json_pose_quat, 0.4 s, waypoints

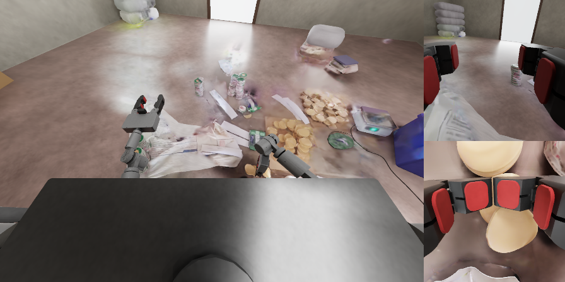R 438 -382 5, -6 -15 -99, -94 34 0, 1. L 812 412 418, 100 0 -6, 0 -100 0, 106. Base. Camera 136 1 968, 51 0 -86, 0 -100 0
{"right": {"position": [0.438, -0.382, 0.005], "rotation": [0.065, 0.572, -0.816, 0.045], "gripper": 0.001}, "left": {"position": [0.812, 0.412, 0.418], "rotation": [0.003, -0.727, -0.001, -0.687], "gripper": 0.106}, "base": [0.000, 0.000, 0.000]}

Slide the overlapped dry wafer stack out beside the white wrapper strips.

{"right": {"position": [0.438, -0.376, 0.005], "rotation": [0.059, 0.562, -0.824, 0.041], "gripper": 0.000}, "left": {"rotation": [0.002, -0.727, 0.000, -0.687]}}
